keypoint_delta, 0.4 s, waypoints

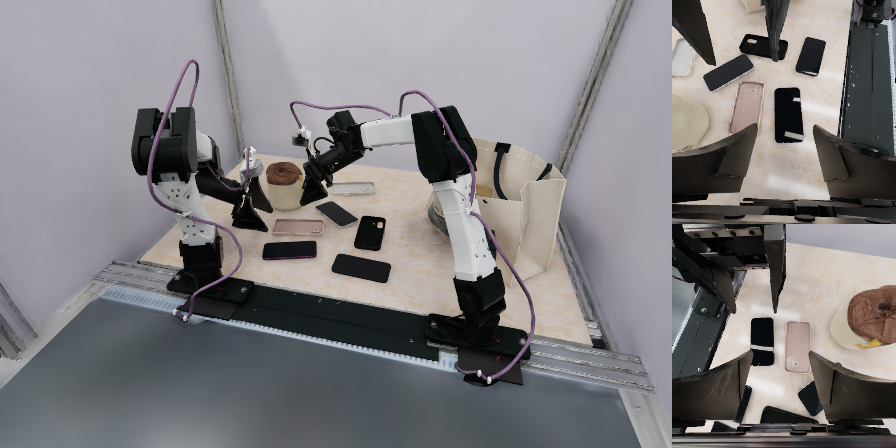R -85 518 886, -86 51 -4, -1 7 100, 86. L -180 555 825, 92 39 1, 1 -1 -100, 85. Camera 668, 0 57 82, 100 0 0

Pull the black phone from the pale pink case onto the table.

R531479476496499506495489506 L509465508503495496501496505
